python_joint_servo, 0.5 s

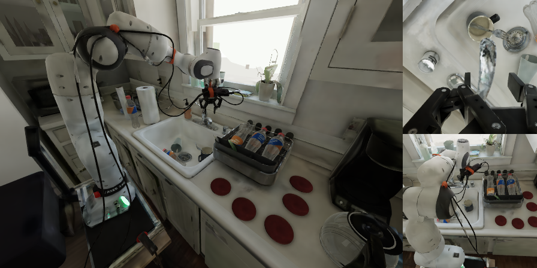R joints 2 6 -8 -108 7 117 -61, 603 -34 203, 7 9 -99, -80 59 0, 51. Camera 0 -594 563, 58 61 -54, 73 -69 0
arm.servo_j([0.040, 0.111, -0.136, -1.877, 0.118, 2.038, -1.068])
arm.gripper.move(0.051)

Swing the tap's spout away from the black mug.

arm.servo_j([0.044, 0.141, -0.129, -1.997, 0.128, 2.189, -1.039])
arm.gripper.move(0.052)
